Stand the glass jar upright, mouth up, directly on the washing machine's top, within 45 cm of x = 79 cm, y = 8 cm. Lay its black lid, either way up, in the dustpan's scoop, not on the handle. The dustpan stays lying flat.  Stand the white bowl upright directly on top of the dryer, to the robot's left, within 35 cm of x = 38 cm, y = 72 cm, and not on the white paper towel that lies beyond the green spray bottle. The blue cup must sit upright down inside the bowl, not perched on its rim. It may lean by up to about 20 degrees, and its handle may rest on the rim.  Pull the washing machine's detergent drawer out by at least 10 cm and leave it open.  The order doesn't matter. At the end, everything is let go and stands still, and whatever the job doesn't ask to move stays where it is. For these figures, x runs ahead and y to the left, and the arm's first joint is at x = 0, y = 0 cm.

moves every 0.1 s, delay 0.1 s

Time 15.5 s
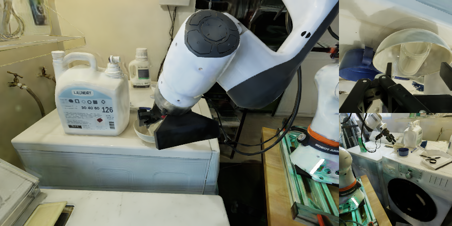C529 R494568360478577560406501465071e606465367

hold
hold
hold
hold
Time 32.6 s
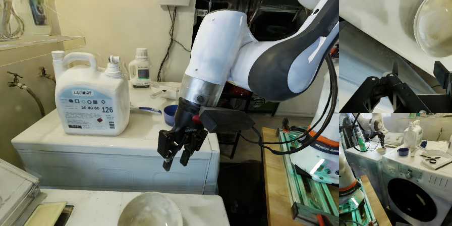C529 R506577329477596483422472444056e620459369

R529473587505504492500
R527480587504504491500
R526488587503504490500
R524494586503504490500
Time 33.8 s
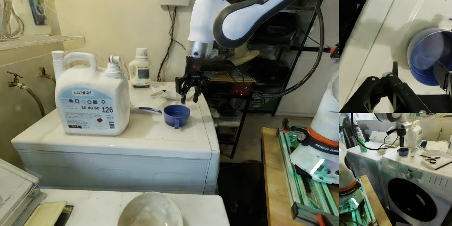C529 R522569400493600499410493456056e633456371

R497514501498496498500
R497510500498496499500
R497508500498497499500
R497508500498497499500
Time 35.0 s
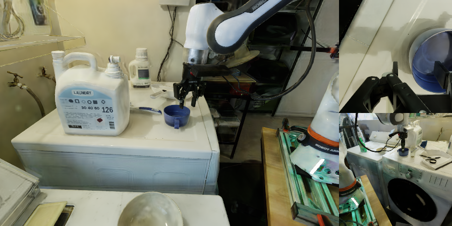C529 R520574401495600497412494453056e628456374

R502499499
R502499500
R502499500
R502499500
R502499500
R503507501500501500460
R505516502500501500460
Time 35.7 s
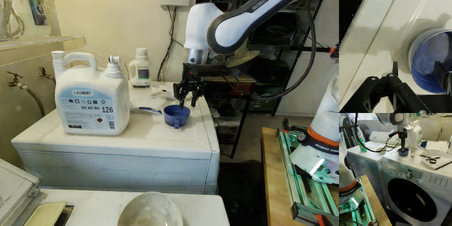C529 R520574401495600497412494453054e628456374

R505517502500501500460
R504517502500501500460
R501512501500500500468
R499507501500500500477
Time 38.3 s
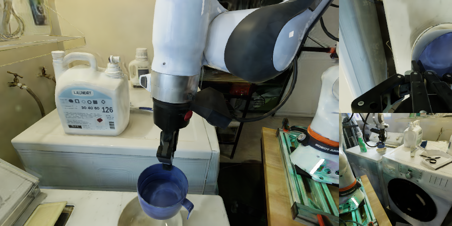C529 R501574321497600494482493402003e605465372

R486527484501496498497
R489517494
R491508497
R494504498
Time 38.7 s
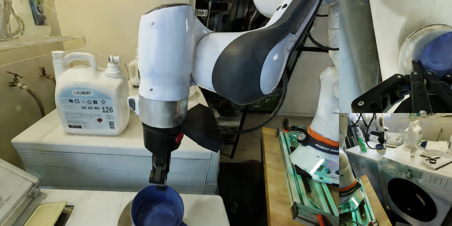C529 R498582313500600491489491401003e596472373

R495503498
R497504499503500500497
R498504499
R499504500
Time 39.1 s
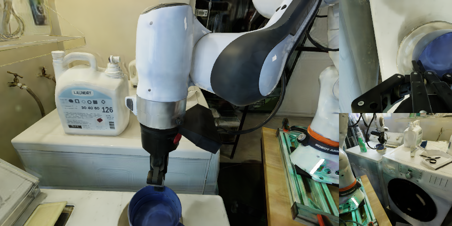C529 R497582313499600492490492401003e595472373

R499503500
hold
hold
hold
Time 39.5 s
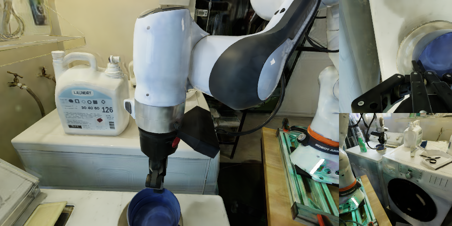C529 R496583313500600494489494401003e594473372

hold
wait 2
R499505500502500499497
R497510500504500499497
R495518500503500499497
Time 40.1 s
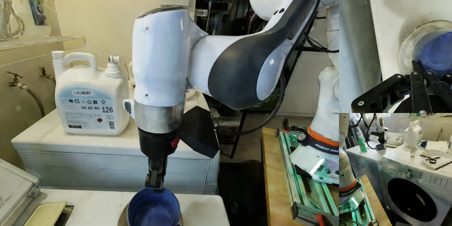C529 R496584313500600495489495401003e593474372

R495523499
R495522500
R494518500
R493512499
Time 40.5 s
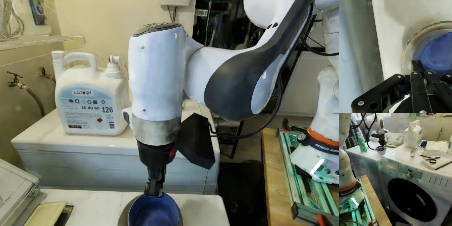C529 R496589314502600498489498401003e591476371

R493508498
R494505497
R496504497
R496503497
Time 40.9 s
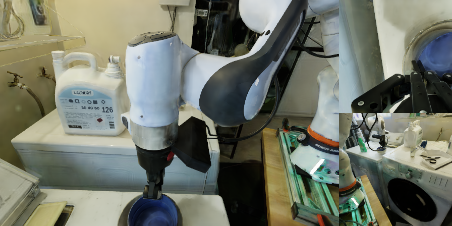C529 R496592314503600498489498401003e589478371

R496502497
R496502497
R496502497
R496502497
R497502498
R499502499
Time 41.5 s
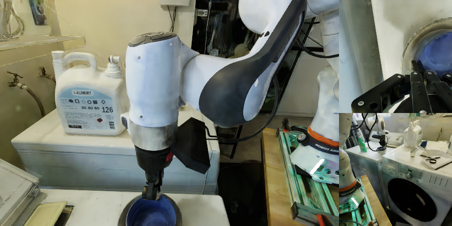C529 R495592314501600497489497401003e589478371

hold
hold
R502500501
R502500501
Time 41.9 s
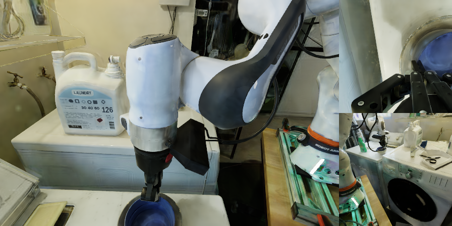C529 R494592313501600497489497401003e589478371

R502499501
R501499501
R501499501
R501498501
R501498501
R501498501500500500540
R501498501500500500540
R501486502502498499540
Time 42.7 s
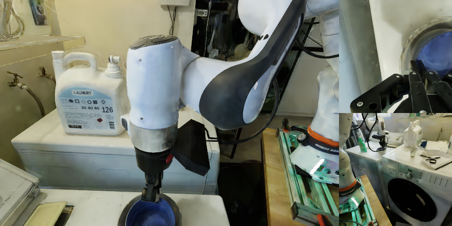C529 R495593313501600497489497401010e589478371

R502474503503497498540
R514457510510490494531
R526443515516482489522
R543446522522476486512
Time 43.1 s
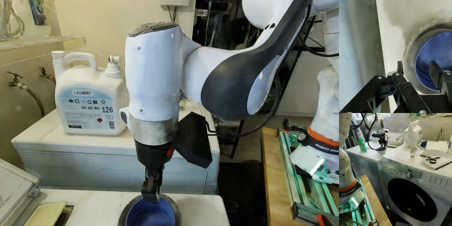C529 R496587315503600502493502400048e591476370

R555453528525472485500
R567470535527469486500
R574483540528468487500
R580494546529467489500
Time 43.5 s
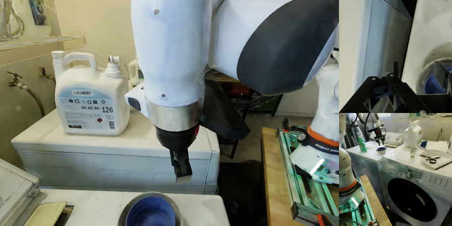C529 R511574323511595528519526405055e599470366

R584499549529467490500
R585503551529466492500
R585505552529465494500
R583510551529464497500
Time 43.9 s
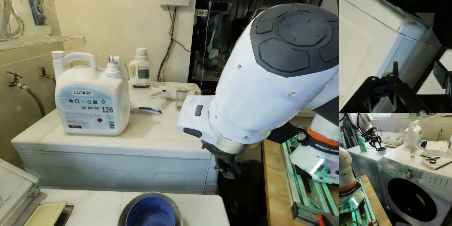C529 R533575334506582556549547427055e612463363

R579516549528463499500
R572528545527462500500
R565537542527462501500
R549550538524464503500
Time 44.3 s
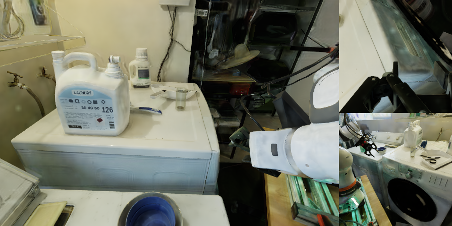C529 R553581346487566574568560459055e628458359

R536562533521466503500
R515565531515474502500
R501566529510481500500
R490552524506490498500
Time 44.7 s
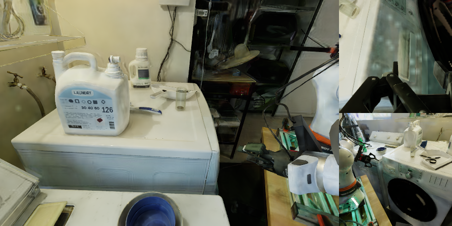C529 R566596361453543577571570504055e623460357

R485539521503496498500
R488523510
R490511501
R492504495
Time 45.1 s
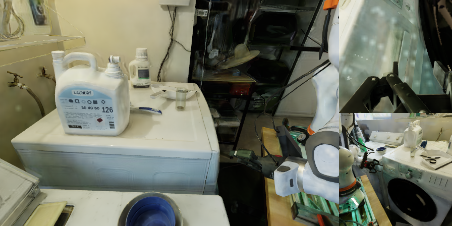C529 R564607369449541575572569511055e607466358

R493502493
R494502494
R495503495
R498503496
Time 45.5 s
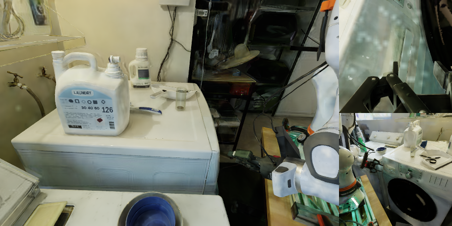C529 R563607369449541575571569511055e606467358

R500503498
R500502499
hold
hold
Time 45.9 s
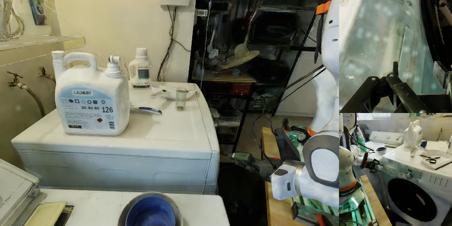C529 R562608367449541576572569511055e604468358

hold
hold
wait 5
R494503507
R488507513
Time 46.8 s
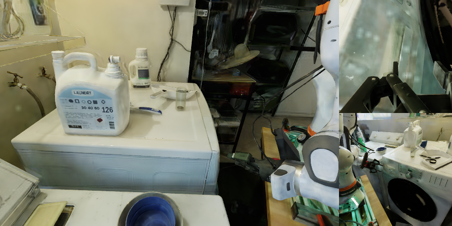C529 R562608367449541576572569511055e603468359

R481512520
R477517525
R479520522
R482521518
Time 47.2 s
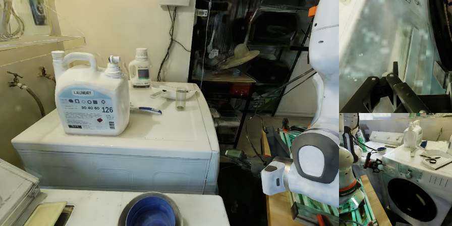C529 R556609372447539575571570513055e601469360

R488521510
R492521505
R494520501
R496520500
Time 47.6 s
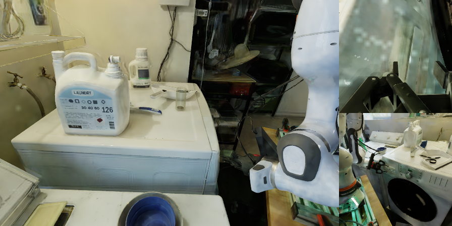C529 R553613376448540576571569513055e597472363

R498519500
R499518501
R500515501
R501512500
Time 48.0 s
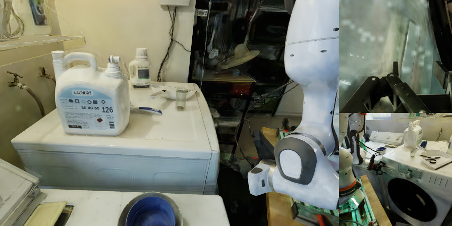C529 R553617376449541575572568512055e593475363

R513509499
R524508498500502501500
R540508498500503501500
R556508497500504500500
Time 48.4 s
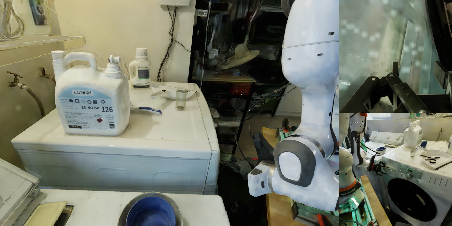C529 R554618376448540576572569512055e592476362

R568508497499505499500
R573508497499505499500
R573508497499505499500
R572508497499505499500
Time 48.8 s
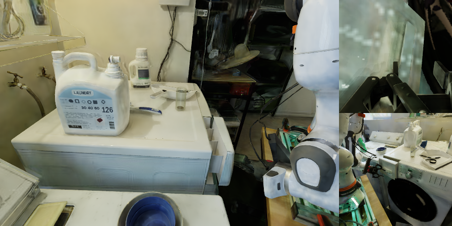C529 R567618376450539577572569511055e592476359

R565508497499504499500
R558508497499504499500
R543508498499504498500
R531508498499504498500
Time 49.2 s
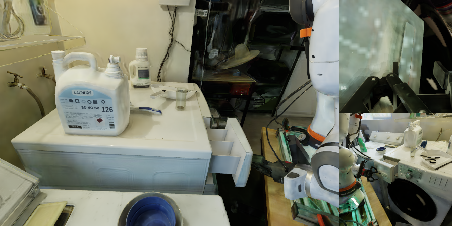C529 R581618375451539578571569510055e593477355

R522508498499503498500
R519508499499503498500
R519508499499503498500
R519508499499503498500
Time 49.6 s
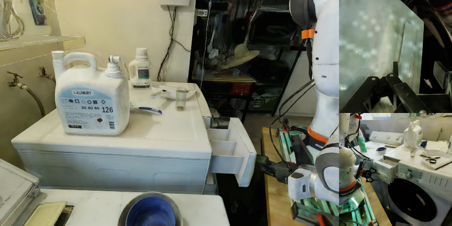C529 R583618375452539578571569509055e593478354

R518508499499503498500
R514508499499503498500
R511507499499502498500
R509507499499502497500
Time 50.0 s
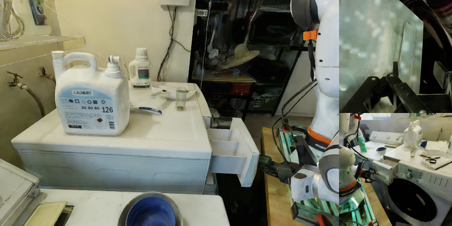C529 R586618375452539579571570509055e593478353

R509507499499502497500
R509507499499502497500
R509507499499502497500
R508507499499502498500
R508507499499502498500
R508507499499502497500
R508507499499502497500
R507507499499502497500
R507507499499502497500
R507507499499502497500
R507507499499502497500
R507507499499502497500
R507507499499502497500
R506498499499502497500
R505488499499502497500
R510479495499505497500
R512470493498506498500
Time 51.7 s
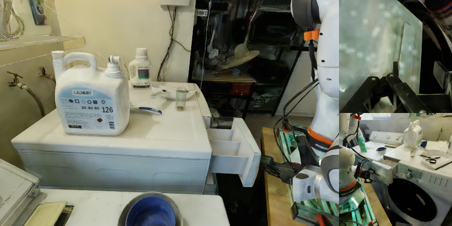C529 R587617375453539579571570508055e593478352

R510467484499507500500
R504464478500507501500
R497466473500507502500
R493470467500507502500
